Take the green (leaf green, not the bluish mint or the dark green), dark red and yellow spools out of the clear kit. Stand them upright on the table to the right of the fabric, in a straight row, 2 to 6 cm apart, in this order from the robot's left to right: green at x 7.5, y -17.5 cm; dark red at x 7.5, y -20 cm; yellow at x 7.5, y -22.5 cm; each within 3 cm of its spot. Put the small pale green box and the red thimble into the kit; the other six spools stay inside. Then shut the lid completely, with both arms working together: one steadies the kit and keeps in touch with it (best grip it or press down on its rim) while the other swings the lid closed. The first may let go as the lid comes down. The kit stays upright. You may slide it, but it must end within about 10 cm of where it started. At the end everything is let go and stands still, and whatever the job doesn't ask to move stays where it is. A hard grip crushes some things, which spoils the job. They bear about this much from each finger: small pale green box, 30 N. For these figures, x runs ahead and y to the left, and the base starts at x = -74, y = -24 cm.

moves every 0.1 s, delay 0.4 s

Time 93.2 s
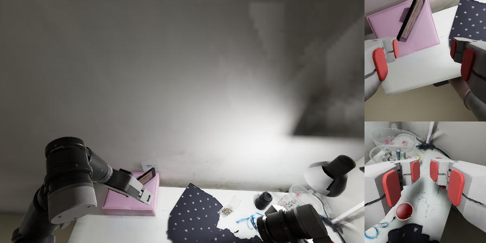C545 R627690296569570516541479411025e582621227 L460666319507598521593501464105e425612273 E500547

hold
hold
hold
hold
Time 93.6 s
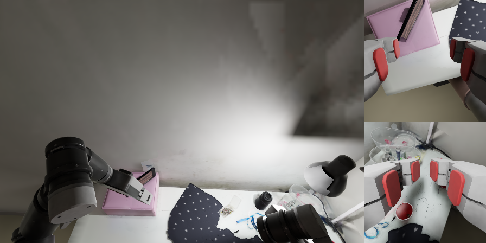C545 R627690296569570516541479411025e582621227 L460666319507598521593501464104e425612273 E500547

hold
hold
hold
hold
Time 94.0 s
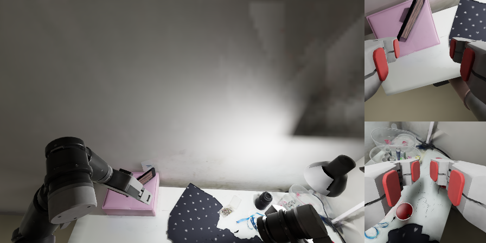C545 R627690296569570516541479411025e582621227 L460666319507598521593501464105e425612273 E500547

hold
hold
hold
hold
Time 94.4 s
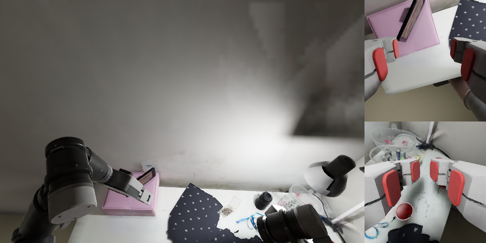C545 R627690296569570516541479411025e582621227 L460666319507598521593501464105e425612273 E500547

hold
hold
hold
hold
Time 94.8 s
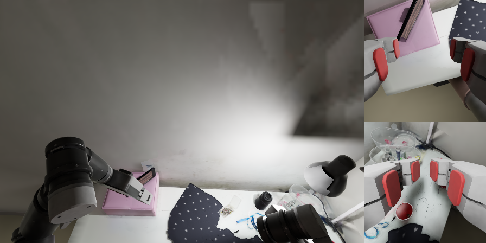C545 R627690296569570516541479411025e582621227 L460666319507598521593501464104e425612273 E500547

hold
hold
hold
hold
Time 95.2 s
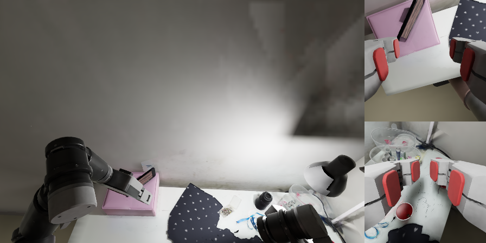C545 R627690296569570516541479411025e582621227 L460666319507598521593501464105e425612273 E500547

hold
hold
B501501506
B502501511
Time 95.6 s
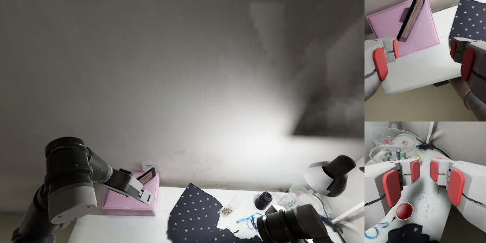C545 R627690296569570516541479411025e582621227 L460666319507598521593501464105e425612273 E500547

B503501516
B503501518
B504501519
B504501519
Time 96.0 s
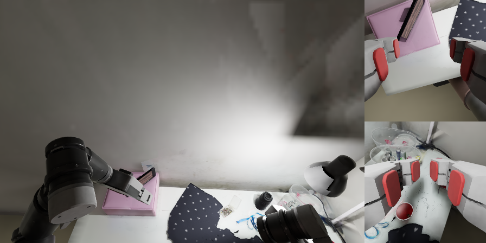C545 R627690297569570516541479411025e582621227 L460666319507598521593501464104e425612273 E500547

B504501520
B504501520
B503501515
B502501509
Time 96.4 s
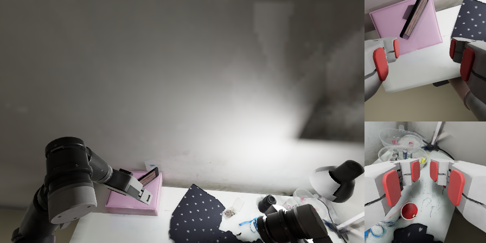C545 R627690297569570516541479411025e582621227 L460666319507598521593501464105e425612273 E500547

hold
hold
hold
hold
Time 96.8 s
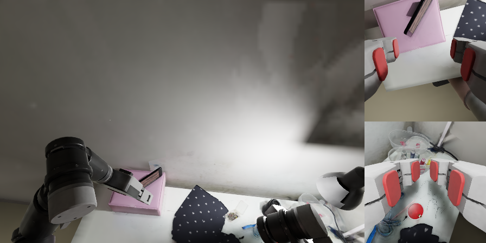C546 R624690290569570515541479411025e579620221 L457666314507598521593501463105e422611268 E500547

hold
hold
hold
hold
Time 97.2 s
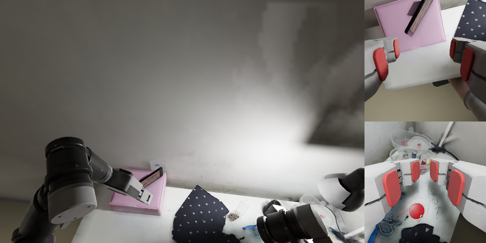C546 R624690290569570515540479411025e579620221 L457666314507598521593501463104e422611268 E500547

hold
hold
hold
hold
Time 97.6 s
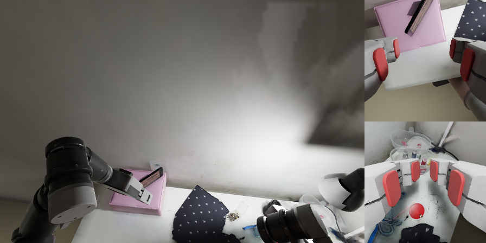C546 R624690290569570515540479411025e579620221 L457666314507598521593501463105e422611268 E500547

hold
hold
hold
hold
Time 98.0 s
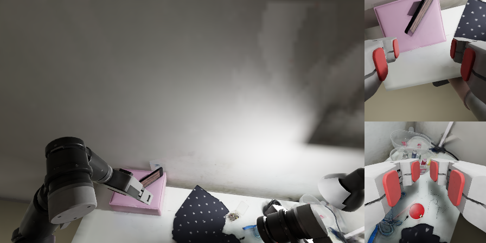C546 R624690290569570515540479411025e579620221 L457666314507598521593501463105e422611268 E500547

hold
hold
hold
hold
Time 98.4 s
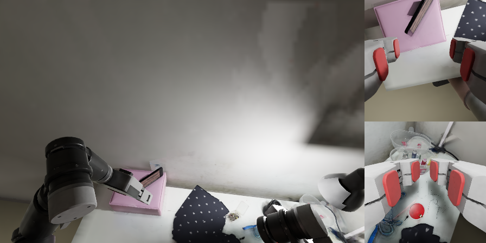C546 R624690290569570515540479411025e579620221 L457666314507598521593501463105e422611268 E500547

hold
hold
hold
hold
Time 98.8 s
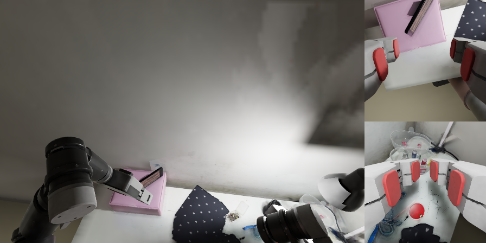C546 R624690290569570515540479411025e579620221 L457666314507598521593501463106e422611268 E500547

hold
hold
hold
R500501503500502500494
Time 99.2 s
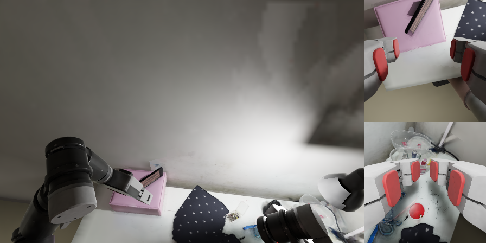C546 R624690290569570515540479411025e579620221 L457666314507598521593501463104e422611268 E500547

R501503506501504500494
R506504505501508500500
R510505504500510500500
R507504504500507500500
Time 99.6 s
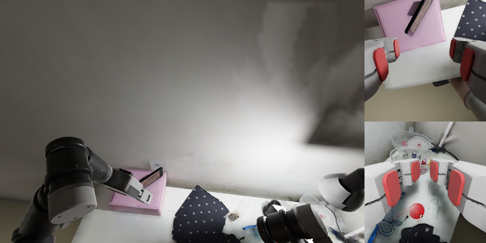C546 R624690290570570515540479411022e579620222 L457666314507598521593501463105e422611268 E500547

R508503503500508500500
R511504504500510500500
R511505506500510500500
R508504504500507500500
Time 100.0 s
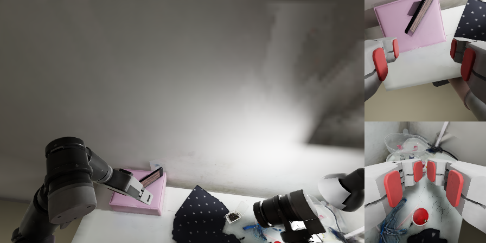C546 R628691292571570508529480407018e576620229 L457666314507598521593501463105e422611268 E500547

R508503504500507500500
R511504503500510500500
R512504504500510500500
R510503504499508500500
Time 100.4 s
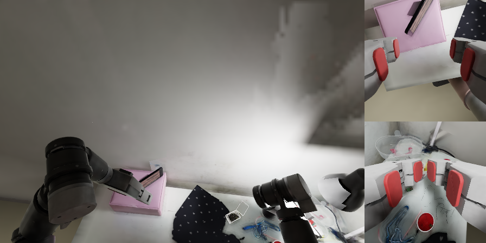C546 R632693294572569498516480403018e574619239 L457666314507598521593501463104e422611268 E500547

R510503503500508500500
R510504503500508500500
R509504503500507500500
R508503503500506500500
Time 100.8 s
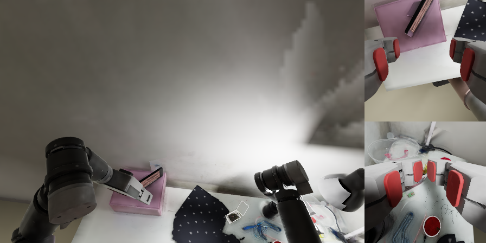C546 R636695295571570488503479402018e574617249 L457666314507598521593501463105e422611268 E500547

R506502502500504500500
R504503502500503500500
R504505501
R504505501500502500500
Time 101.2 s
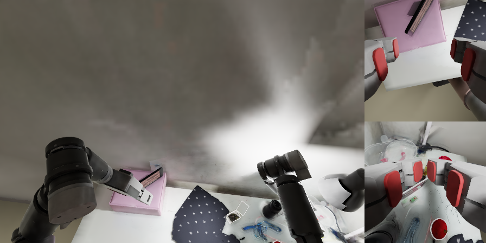C546 R639697296569570480492479402018e575615258 L457666314507598521593501463105e422611268 E500547

R504504501
R503503501500502500500
R503503501
R503503501500501500500
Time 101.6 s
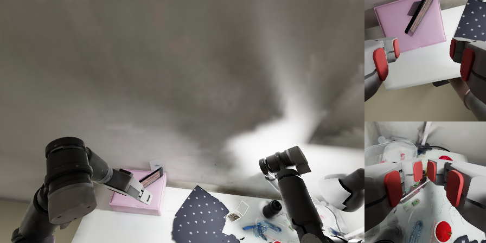C546 R641699297568570477488479403018e577613262 L457666314507598521593501463104e422611268 E500547

R502503501
R502502501500501500500
R502502500
R501502500500501499500
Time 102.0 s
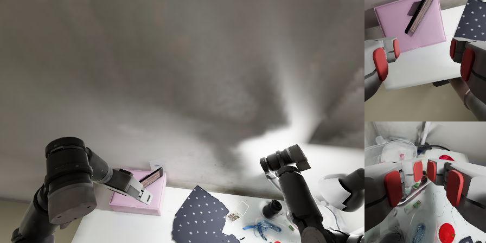C546 R643700297567570475486479403018e578612265 L457666314507598521593501463105e422611268 E500547

R501502500
hold
R501501501
R501502500
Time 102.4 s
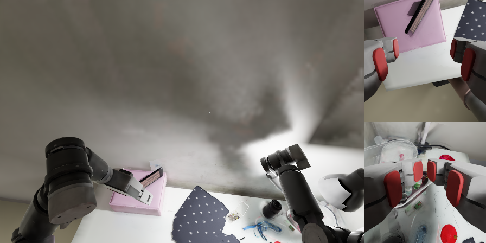C546 R643702297567570474484479403018e579612267 L457666314507598521593501463105e422611268 E500547

R501502500
R501502500
R501502500
R501502500
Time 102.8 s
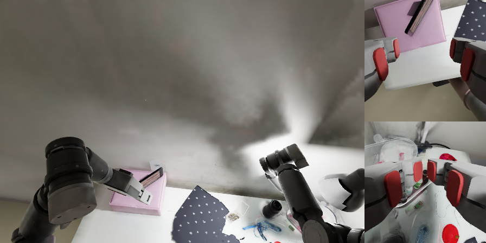C546 R644703297567570474484479403018e579611268 L457666314507598521593501463104e422611268 E500547

R501502501
R501502501
hold
hold
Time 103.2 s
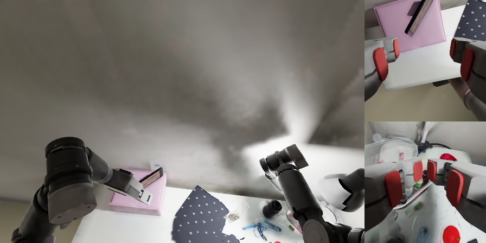C546 R644703297567569474484479403018e580611268 L457666314507598521593501463105e422611268 E500547

hold
hold
hold
hold
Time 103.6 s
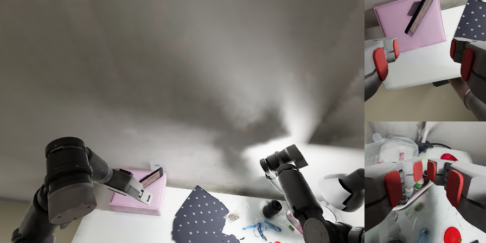C546 R645704297567569474484479404018e580611269 L457666314507598521593501463105e422611268 E500547

hold
hold
hold
hold
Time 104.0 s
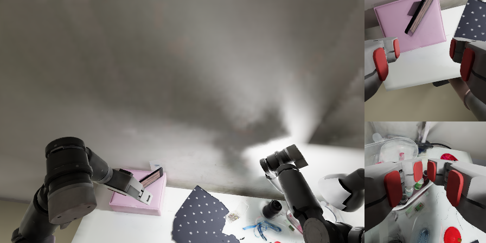C546 R645704297567569474484479404018e580611269 L457666314507598521593501463105e422611268 E500547

hold
hold
hold
hold
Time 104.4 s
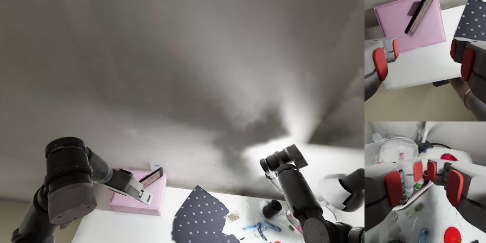C546 R645704297567569474484479404018e580611269 L457666314507598521593501463105e422611268 E500547

hold
hold
hold
hold
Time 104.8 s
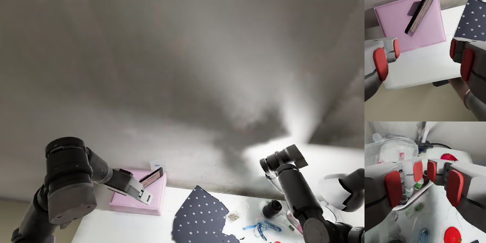C546 R645704297567569474484479404018e580611269 L457666314507598521593501463104e422611268 E500547

hold
hold
hold
hold
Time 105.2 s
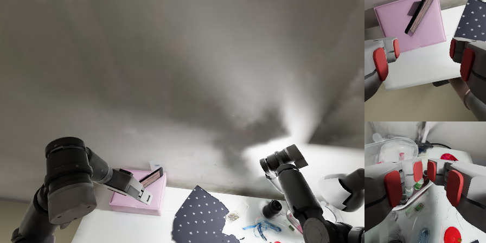C546 R645704297567569474484479404018e580611269 L457666314507598521593501463105e422611268 E500547

hold
hold
hold
hold
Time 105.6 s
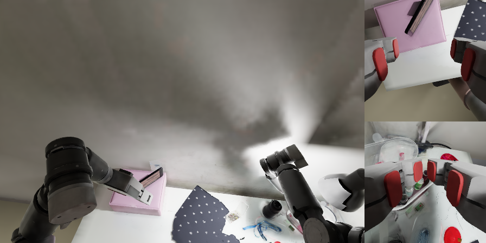C546 R645704297567569474484479404018e580611269 L457666314507598521593501463105e422611268 E500547

hold
hold
hold
hold
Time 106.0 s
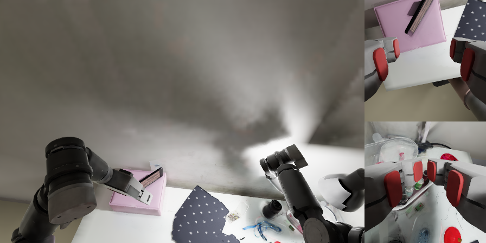C546 R645704297567569474484479404018e580611269 L457666314507598521593501463104e422611268 E500547

hold
hold
hold
hold
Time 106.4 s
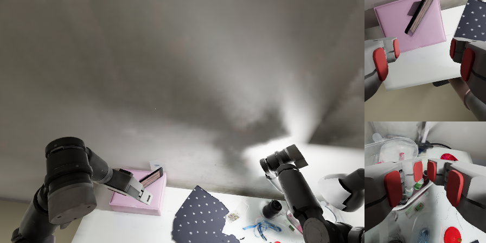C546 R645704297567569474484479404018e580611269 L457666314507598521593501463105e422611268 E500547

hold
hold
hold
hold
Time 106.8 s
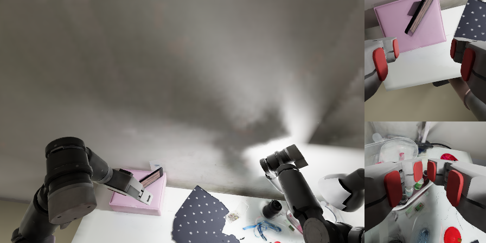C546 R645704297567569474484479404018e580611269 L457666314507598521593501463105e422611268 E500547

hold
hold
hold
hold
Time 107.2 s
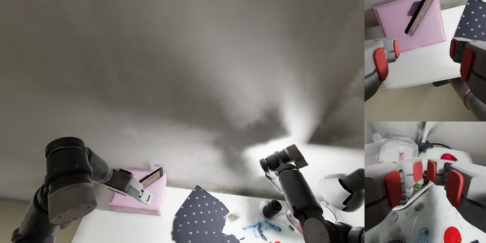C546 R645704297567569474484479404018e580611269 L457666314507598521593501463104e422611268 E500547

hold
hold
hold
hold
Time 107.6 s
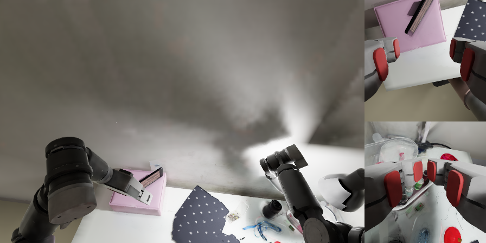C546 R645704297567569474484479404018e580611269 L457666314507598521593501463105e422611268 E500547

hold
hold
hold
hold
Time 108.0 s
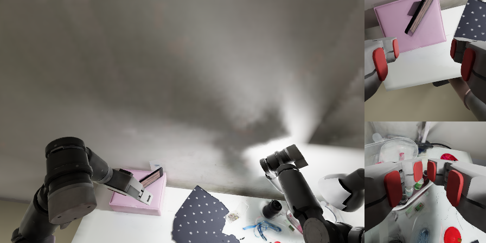C546 R645704297567569474484479404018e580611269 L457666314507598521593501463105e422611268 E500547

hold
hold
hold
hold
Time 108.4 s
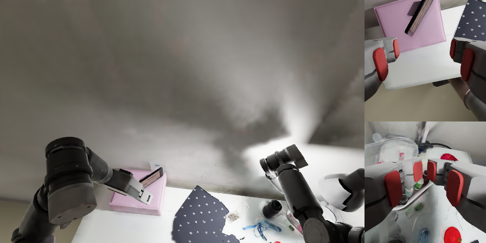C546 R645704297567569474484479404018e580611269 L457666314507598521593501463104e422611268 E500547

hold
hold
hold
hold
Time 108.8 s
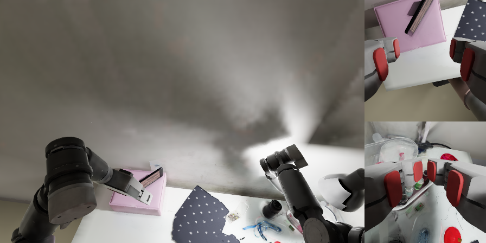C546 R645704297567569474484479404018e580611269 L457666314507598521593501463105e422611268 E500547

hold
hold
hold
hold
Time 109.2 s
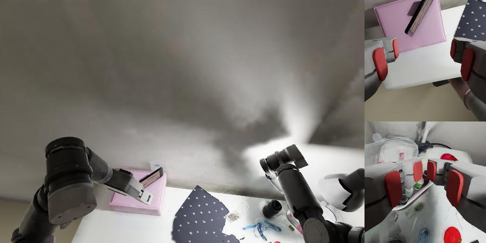C546 R645704297567569474484479404018e580611269 L457666314507598521593501463105e422611268 E500547

hold
hold
hold
hold
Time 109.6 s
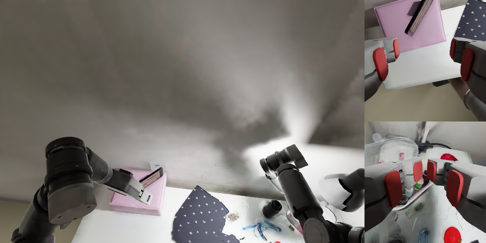C546 R645704297567569474484479404018e580611269 L457666314507598521593501463104e422611268 E500547

hold
hold
hold
hold
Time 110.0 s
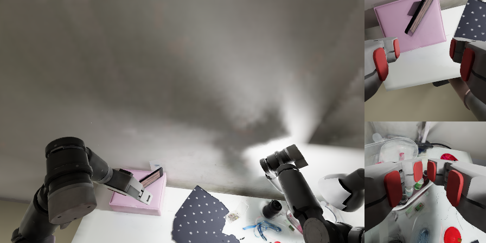C546 R645704297567569474484479404018e580611269 L457666314507598521593501463105e422611268 E500547

hold
hold
hold
hold
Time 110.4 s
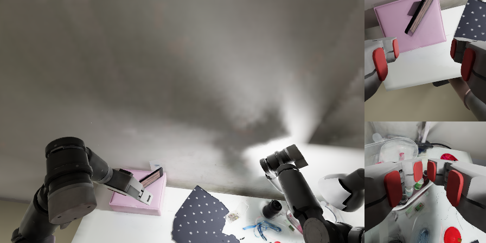C546 R645704297567569474484479404018e580611269 L457666314507598521593501463105e422611268 E500547

hold
hold
hold
hold
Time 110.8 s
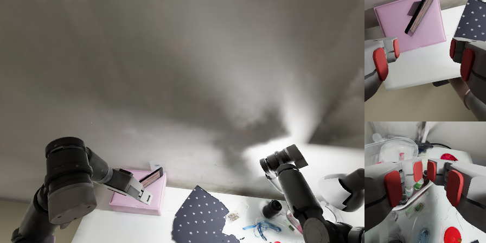C546 R645704297567569474484479404018e580611269 L457666314507598521593501463104e422611268 E500547

hold
hold
hold
hold
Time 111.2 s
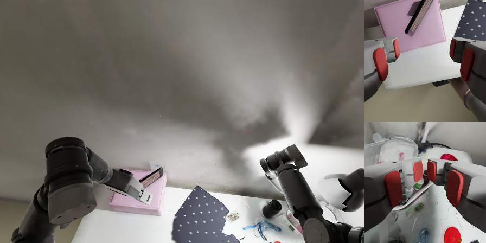C546 R645704297567569474484479404018e580611269 L457666314507598521593501463105e422611268 E500547

hold
hold
hold
hold
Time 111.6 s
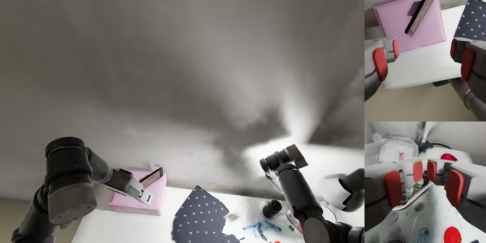C546 R645704297567569474484479404018e580611269 L457666314507598521593501463105e422611268 E500547

hold
hold
hold
hold
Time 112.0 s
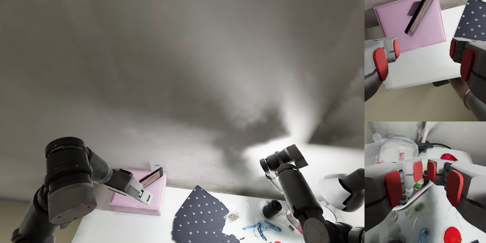C546 R645704297567569474484479404018e580611269 L457666314507598521593501463104e422611268 E500547

hold
hold
hold
hold
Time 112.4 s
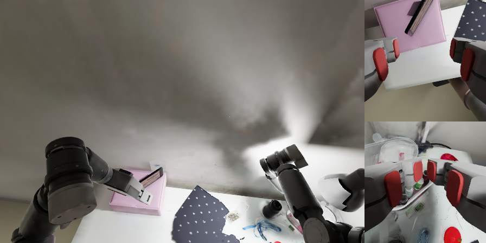C546 R645704297567569474484479404018e580611269 L457666314507598521593501463105e422611268 E500547

hold
hold
hold
hold
